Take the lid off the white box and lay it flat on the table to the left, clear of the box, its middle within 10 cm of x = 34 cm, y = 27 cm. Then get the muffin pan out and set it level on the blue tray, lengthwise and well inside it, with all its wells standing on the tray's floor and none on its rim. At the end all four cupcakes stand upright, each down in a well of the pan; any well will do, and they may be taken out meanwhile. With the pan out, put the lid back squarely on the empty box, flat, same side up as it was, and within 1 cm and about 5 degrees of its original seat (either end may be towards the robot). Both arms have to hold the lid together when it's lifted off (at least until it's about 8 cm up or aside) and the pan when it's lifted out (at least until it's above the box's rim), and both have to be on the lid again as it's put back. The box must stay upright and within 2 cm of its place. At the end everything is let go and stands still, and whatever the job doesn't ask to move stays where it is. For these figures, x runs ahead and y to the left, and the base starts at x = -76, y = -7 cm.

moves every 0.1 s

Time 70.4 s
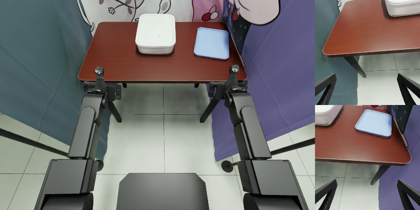C560 R576628354508550586599489498099e582609235 L445631354492552585599515500099e438609236

B505500499
R500502498 B510500499
R499502498 B515500500
R500502498 B519501500
R499503498 B520501499
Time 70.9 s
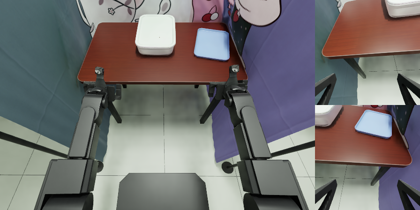C560 R573627352507550586599489498099e580608233 L442630351492552585599515500099e435608234

R500503498 B520501499
R499502499 B520501500
B520501500
B520501499
B521501499
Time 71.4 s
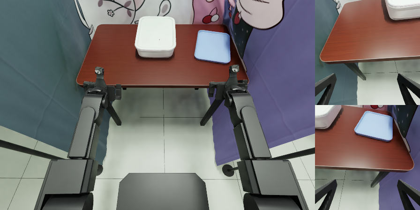C560 R571628355508550586599489498099e577608237 L439630356493552585599515500099e432609238

B521501500
B521501500
B521501499
B520502499
B520502499
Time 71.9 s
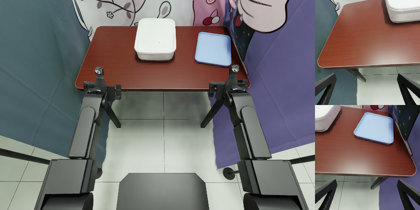C560 R571625350508550586599489498099e576606231 L439628351493552585599515500099e432606233

B520502499
B520501500
B520501500
B520501500
B520501499
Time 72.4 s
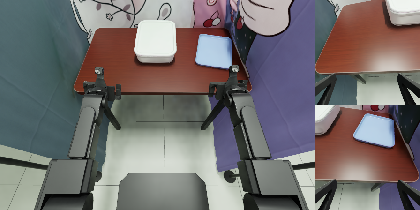C559 R576622356507550586599489498099e582603238 L445625356492552585599515500099e438603238

B521501499
B521501500
B521502500
B521502499
B520502499
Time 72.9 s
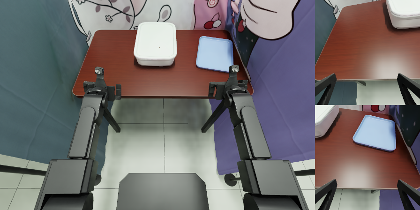C560 R572627353507550586599489498099e578608234 L440629353492552585599515500099e433608235

B520501500
B520501499
B520501499
B520501499
B520501500
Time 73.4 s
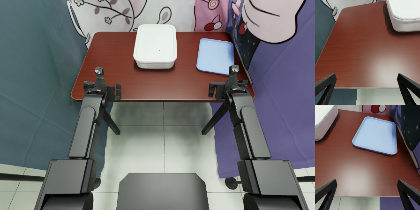C559 R573625354507550586599489498099e579606235 L442628354492552585599515500099e435606236

B521502500
B521502499
B521502499
B521501499
B520501500
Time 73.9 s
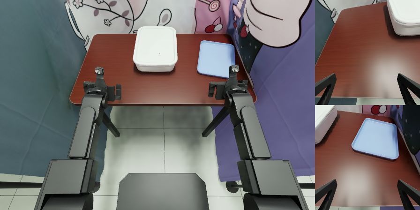C560 R575626351507550586599489498099e582607232 L444629350492552585599515500099e437607232

B520501500
B520501499
B520501499
B520501499
B520502500
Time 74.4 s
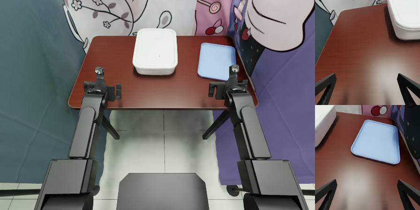C559 R572625353507550586599489498099e578605235 L441627353492552585599515500099e434605235

B520502499
B520502499
B521501499
B521501500
B521501500
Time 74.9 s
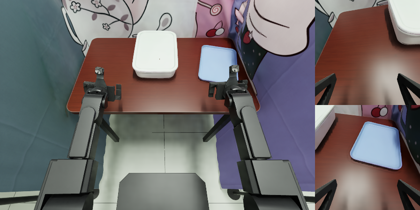C560 R572625352507550586599489499099e579606234 L441628352492552585599515501099e434606234

B521501499
B520501499
B520501499
B520502499
B520502500
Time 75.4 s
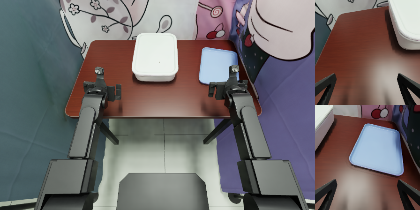C560 R574626355508550586599489498099e580606236 L442628355492552585599515500099e435606238

B521502500
B521501500
B521501499
B520501499
B520501499
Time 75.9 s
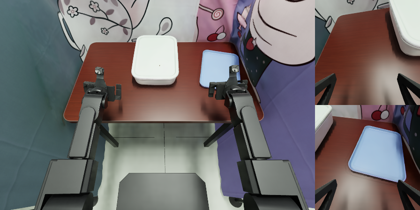C560 R572625350507550586599489498099e578606232 L441628350492552585599515500099e434606233

B520501500
B520501500
B520502499
B521502499
B521502499
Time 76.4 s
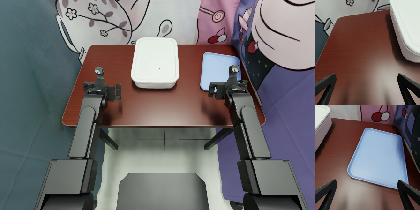C560 R570627350507550586599489498099e576607231 L439629350492552585599515500099e432607232

B521501499
B520501500
B520501500
B520501499
B520501499
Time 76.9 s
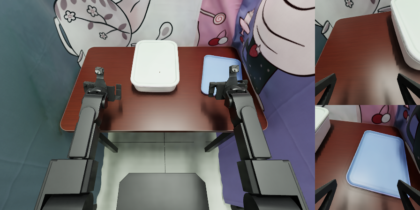C560 R571628352507550586599489498099e577608234 L439630351492552585599515500099e433608234

B520501500
B521502500
B521502499
B521502499
B521501499
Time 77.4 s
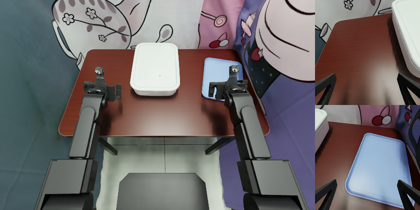C560 R569625350507550586599489498099e575606231 L438628350492552585599515500099e431606232

B520501500
B520501500
B520501499
B520501499
B520501499
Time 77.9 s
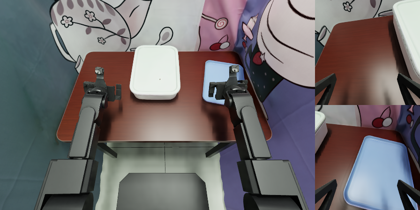C560 R572628352507550586599489498099e579609233 L441631351492552585599515500099e434609234

B520502500
B520502500
B520502499
B521501499
B521501499
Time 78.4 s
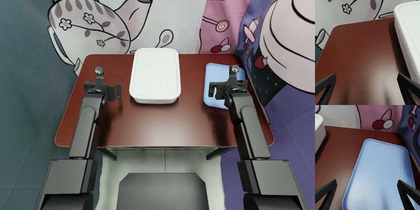C560 R574626353507550586599489498099e581607235 L442629353492552585599515500099e436607235

B521501500
B521501500
B520501499
B520501499
B520501500
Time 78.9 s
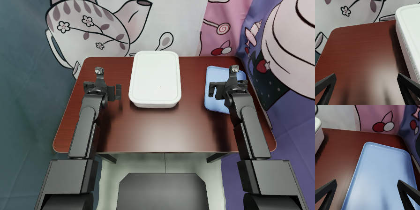C560 R574625354507550586599489498099e580606236 L442628354492552585599515500099e435606236

B520502500
B521502499
B521502499
B521501499
B520501500
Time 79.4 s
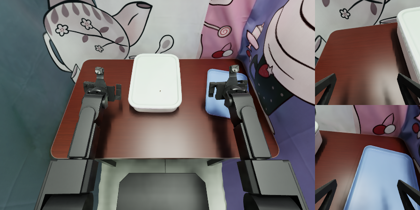C560 R568622355506550586599489499099e576603236 L437625353491552585599515501099e431603235

B520501500
B520501499
B520501499
B520501499
B520501499
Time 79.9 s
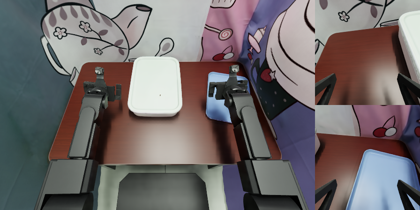C560 R572626354506550586599489499099e580607235 L441629352491552585599515501099e435607234

B520502500
B521502500
B521502499
B521501499
B521501499
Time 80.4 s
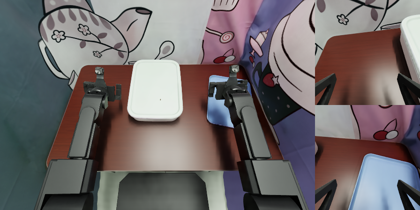C560 R571625354506550586599489500099e580606236 L440628351491552585599515502099e435606234

B520501499
B520501500
B520501500
B520501499
B520501499
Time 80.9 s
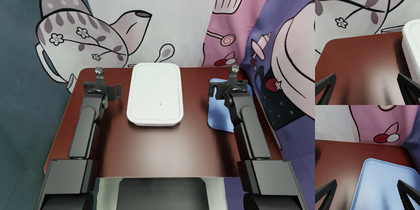C559 R574626354507550586599489498099e581607235 L443629353492552585599515500099e436607236

B521502500
B521502499
B521502499
B520501499
B520501500
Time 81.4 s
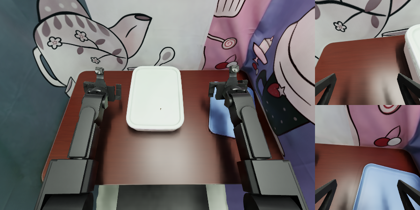C560 R572626353507550586599489499099e579607234 L440629352492552585599515500099e434607234

B515501500
B510501499
B506501500
hold
hold
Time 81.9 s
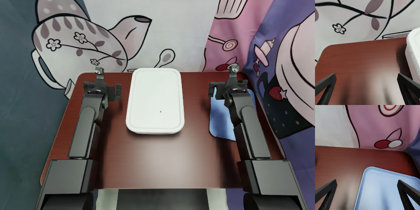C560 R573627350508550586599489498099e579608232 L442630351493552585599515499099e434608233

hold
hold
R491495498498500501460 L504495498498500499460
R481491496496500502460 L509491497497500498460
R467481496496499504460 L516481497497500496460
R457476495496498505477 L523474496497501495477
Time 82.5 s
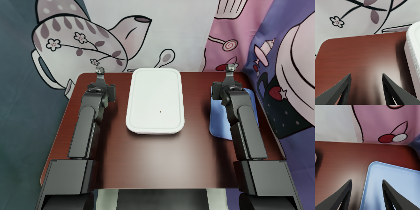C560 R569627348508557582600491497049e576608232 L442631349492559580599514499050e435608233

R459475496496499504494 L526471497498501495492
R460478495496499504500 L528473497498501494500
R458479497496499505500 L531475497497500494500
R457478498497499505500 L533474497496501493500
R470480503500499503500 L524476502500501495500
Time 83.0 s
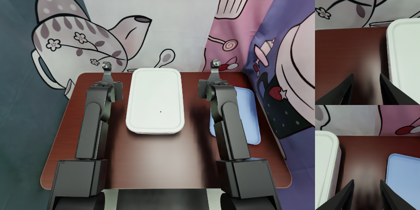C560 R550622343503568573600498498042e564610234 L454625344498570571600505498042e442609234

R471487501499499503500e493498510 L520481503501501496500
R469493498496499503500e494498511 L522489498498500496500
R462494498497497502500 L527490498498501495500
R473493500499499502500 L522488500500501496500e506499506
R475496500498499503500 L515490501500500497500e500499506
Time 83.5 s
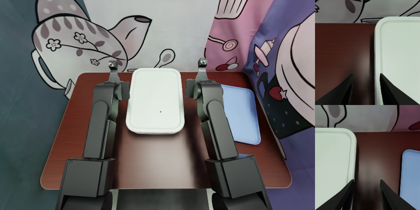C560 R538622341500573569600502498042e559610237 L462625341502575566600499499042e446610235

R480499500498499502500e501498510 L513491502
R481500501498499501500e505497512 L509491503501501499500
R482499502 L509492502500501498500
R491499502499500500500 L509492502
R493499501 L509491503
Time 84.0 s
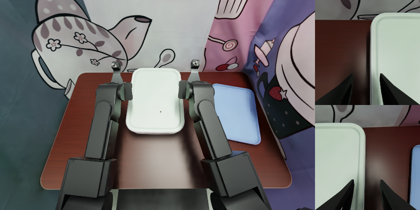C560 R532623340498575566600504498042e559610239 L464625340502576564600498499042e446610236

R491498502e508497510 L511492503501500498500e497498506
R488498502500499501500e509497511 L510493502e495498507
R489498502500497500500 L509493503501502499500
R495498502 L501494503
R495498502 L498494504
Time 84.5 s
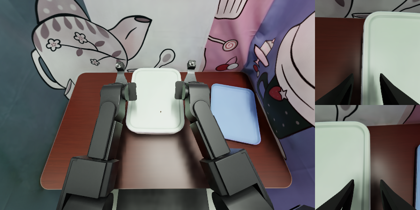C560 R528624340497576565600505498042e560609241 L469626340505577564600495499042e446610236

R496498502e505498507 L498493504
R497497502e505498507 L498493504
R498496503 L498493504
R502496504 L498493504
R502496504 L498494503
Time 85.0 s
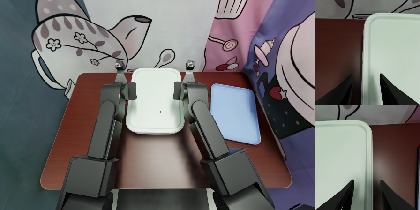C560 R527624340497576565600506498042e561609242 L469625340505577564600495499042e446610237

R501496503 L499496502
R500498501 L500497501
L500497501
L500497500
hold
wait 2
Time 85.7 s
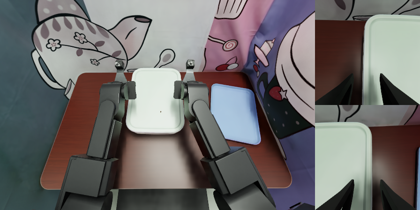C560 R527624340497576565600505498042e561609242 L468624341505576564600495498042e446609237

hold
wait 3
R500508501 L500510501
R500518500 L500519502
R502526498 L499528500497501500500
R502528496497501499500 L499532497495501501500
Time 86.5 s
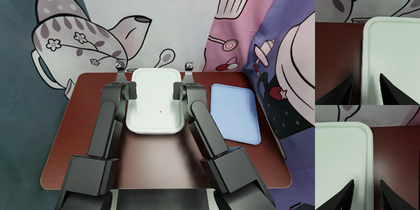C560 R527627342496574567600506499042e561609242 L469626342506574567600494498042e445609237

R503522496497501499500e508499501 L497526496496500501500
R502518496e509498502 L499522496497500501500e493499499
R502515497 L499521496497500500500e493499499
R501510497 L499518496496501501500
R499509497 L499517495496500501500
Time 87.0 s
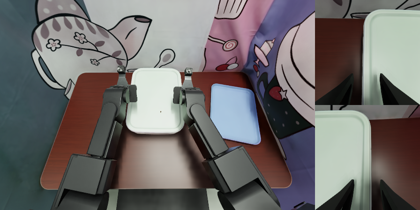C560 R528634341497576565600505498042e564608243 L468632343506575566600495497042e443609237

R499510497 L499517496
R499512496 L500518496
R499512496e505499501 L500518495
R499512496e506499501 L500518495
R500510497 L500517495
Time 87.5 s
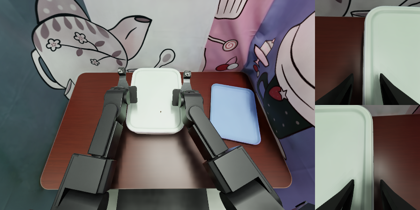C560 R527638341497576565600506499042e565608243 L468635343505575566600495498042e443609237

R502506499 L501515495
R501506498 L501512495
R501506497 L501511495
R501506497 L501510495
R501506497 L501510495
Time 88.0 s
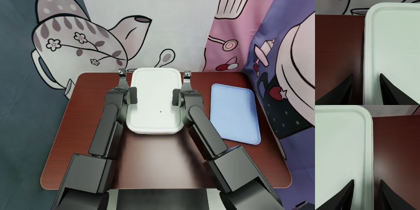C560 R527638341497575566600506498042e565608243 L468636343505575565600496498042e443609237

R501506497 L501508496
R501506497 L501506496
R501505497 L501504497
R501505498 L501503497
R501505498 L501502497
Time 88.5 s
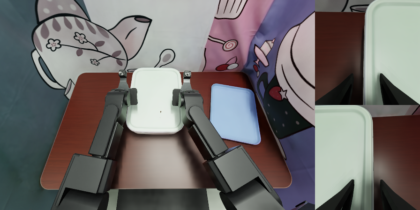C560 R527638341497575566600506498042e565608243 L468638342505576565600496498042e443609237

R501505498 L501501498
R501505498 L501501498
R501505497
R501504498
R501504498
R501504498
R501505497499501500460 L500501499500500499460
R501504497499501500460 L501501499500500499460
R503504498498501500472 L497501499500499500472
R502502499499500500485 L498501499499500500485
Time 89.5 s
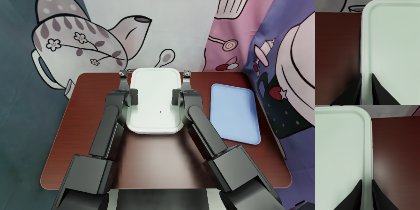C560 R526637342497575566600505498016e565608244 L469638342506576565600495497016e443609237

R502502499499501500486 L498501499499500500485
R502501500499501500486 L499501500500500500485
R502501500
R502502499
R502502499
R502502499
R502502499
R502502499
R502501500
R502501500
R502501500
R502502499
R502502499
R502502499
R502502499
R501498503500500500490 L500498503
R500494507501500500490 L500494507501500500490
R500493508 L500491511
R500493509502500500490 L500489514503500500490
R500491511 L500486516503500500490
R501488512 L500485517503500500490
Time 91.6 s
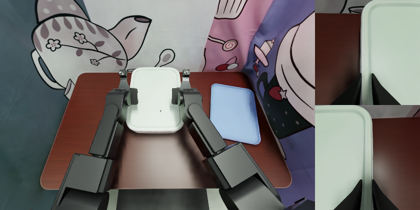C560 R526637343497576565600505500016e565608245 L469637343506576565600495497016e443609238

R500480511e505495513 L499476516
R500470510503501501490e506495514 L500467514
R501455509504500500490 L500451513503500500490
R501442509504500501490 L501438514505500500490e494494520
R500436513507501501490 L500431518508500500490
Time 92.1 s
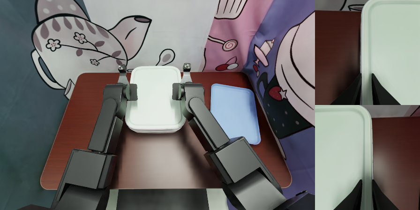C560 R527629342498580559600504498016e567606250 L469631343506581559600494497016e443608241

R500439514508501502490 L499432519509501501490
R498452511507500502490 L497444516508501501490
R498461509507500502490 L498454513508500501490
R499470507506500501490 L498463512508500501490
R499475507507500501490 L498468512508500501490
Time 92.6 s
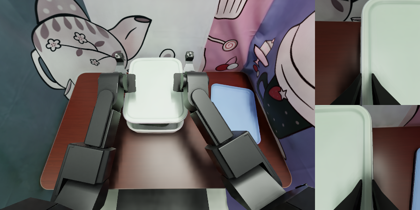C560 R527620344498580560600504498016e567605254 L469621344506580559600494497015e443607245

R500477508507500501490 L499471512508501501490
R500478507506500501490 L499471512508501501490
R500478507506500501490 L499471512507501501490
R500479507506500501490 L498471512507500501490
R499484505505500501490 L498476510506500501490
R499493501 L499487505504500501490
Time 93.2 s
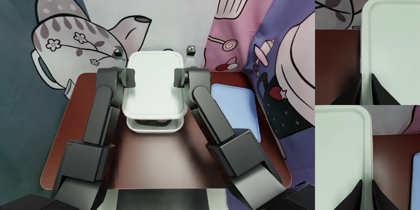C560 R527614346497576565600505498016e567604255 L469615347506577564600494497015e442607247

L499494502
L499496502
R500501499 L499496502
R500502499 L499497501
R500502498 L499498501
R500502498 L500498501
L500498501
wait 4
R500500500500500500528
R500499500500500500528 L500500500
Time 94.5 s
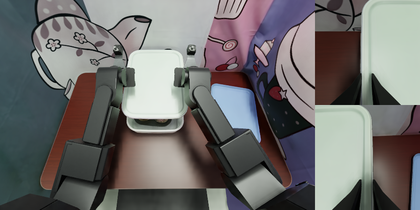C560 R527613346497576565600506498028e567604255 L469614347506576565600496497015e442607247

R500494502500500500524
R499489504500500500506 L502502498
R499484505 L493504497
R498478509 L483505496
R498479509 L468507495
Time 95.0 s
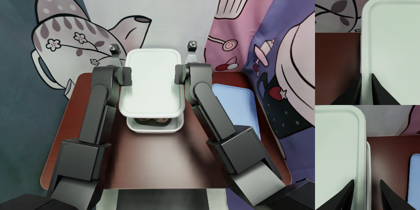C560 R527610346498577564600505498042e568603257 L466613348506576565600495496015e440606247

R498485507 L461509493
R498490504e504495510 L463511491
R498492504e504495509 L464514489
R498493505 L464516488
R497496502 L460516489
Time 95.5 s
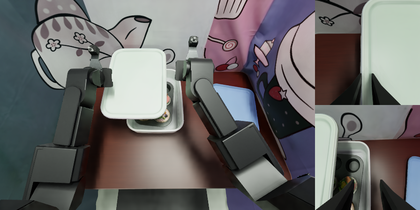C560 R528607348498576565600504498042e569602260 L447613347507574567600495496015e427604243

R496497502 L460520489497499501490
R496497502 L461523489496499500490
R497497502 L460527487495499500490
R497497502 L458528487495499500490
R498498501 L459528487495499500490
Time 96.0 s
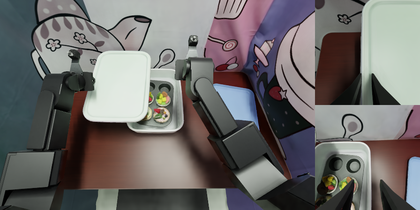C560 R527606348498576565600505498042e569602260 L430616346507573568600495495015e416600238

R498499500 L459528488495498500490
L459528487495498500490
Re504497503 L459529487495498500490
Re505497504 L458529486495498500490
R501499501 L460533486495498500490
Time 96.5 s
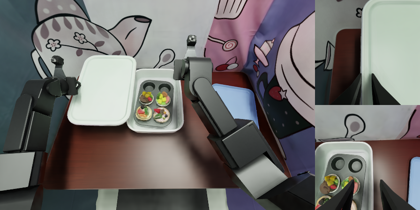C560 R526606348497576565600506499042e569601261 L412622345506573568600496495015e407596235

R504500501 L461536486495498499490
R503500500 L466537485494498499490
R503500500 L474543486494498499490
L484549487495499499490
L491545487495499499490
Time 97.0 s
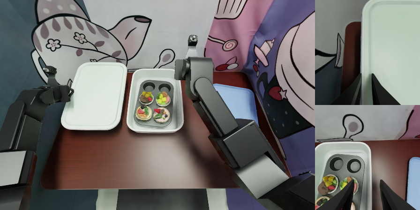C560 R527606348497576565600505498042e570601261 L401634344506573568600496496015e403593234

L496545488495499499490
L500543490496499499490
L502543489495499499490
L504536491495500498490
L508530495496500497490
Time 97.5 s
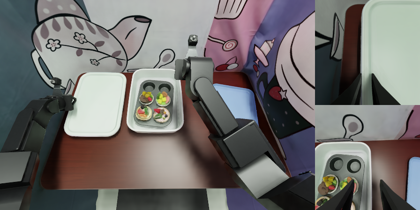C560 R527606348497576565600505498042e570601261 L398647342504575566600497497015e403593235

L508524497498500498490
L509521497
L509521496497500497490
L509520496497500497490
L509515498498500498490
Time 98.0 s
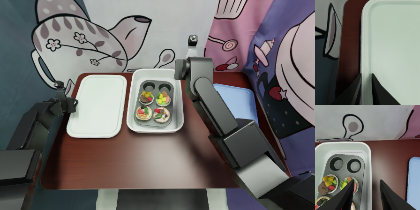C560 R527606348497576565600505498042e570601261 L397651342504575566600497497015e404593236

L509515497
Re504497503 L509517497
Re505497503 L509519497498500497490
L510516496498500497490
L509513496498500498490
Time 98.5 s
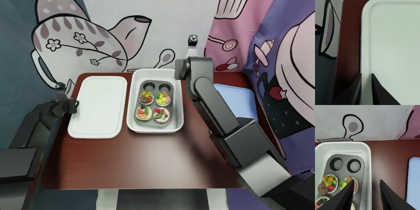C560 R527606348497576565600505498042e571600262 L397654342504575566600497497015e404593237

L510511496
L509511496
L510511496
L510511496498500498490
L508509496
L504506497
